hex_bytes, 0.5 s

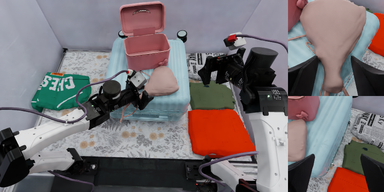R 258 471 404, -30 39 87, 95 0 32, 89. L 22 586 371, 80 19 56, 57 0 -82, 63. Camera 847, 1 86 51, 100 -1 0

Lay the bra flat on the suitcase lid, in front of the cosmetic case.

8008008008008008000148817FB77F80A829809007
